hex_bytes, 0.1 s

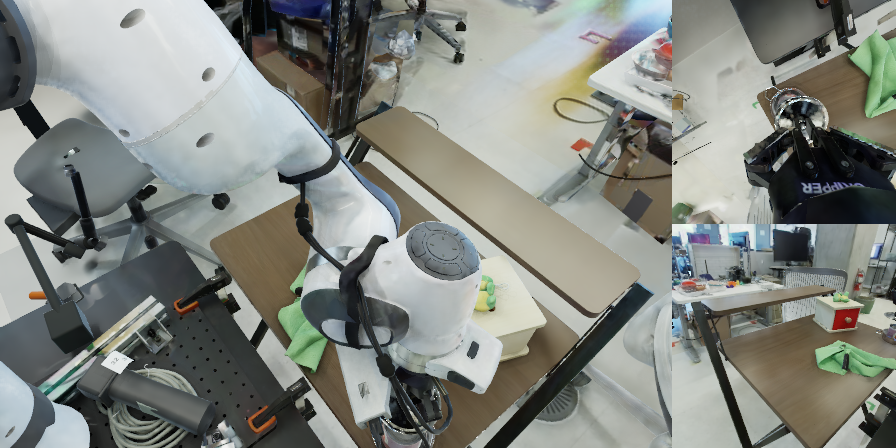R 105 691 278, 2 100 0, -25 1 97, 17. Camera 806, 0 75 66, 100 0 0

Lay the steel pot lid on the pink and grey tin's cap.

8017EF836800800800FF6
